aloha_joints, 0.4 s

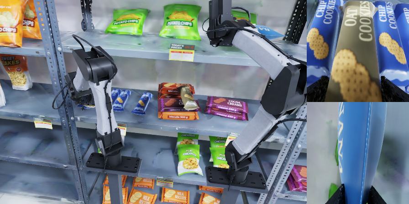R joints 33 72 90 -34 60 97, 335 -184 472, 87 -47 -14, -18 -4 -98, 23. L joints 46 96 44 8 36 27, 351 442 91, 83 -1 -56, 2 -100 5, 55. Camera -566 20 636, 86 10 -50, 13 -99 3
[0.797, 1.681, 0.776, 0.133, 0.625, 0.470, 0.59, 0.582, 1.258, 1.579, -0.598, 1.053, 1.690, 0.25]

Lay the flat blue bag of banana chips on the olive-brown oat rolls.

[0.802, 1.629, 0.785, 0.128, 0.650, 0.477, 0.17, 0.584, 1.250, 1.590, -0.591, 1.040, 1.679, 0.00]
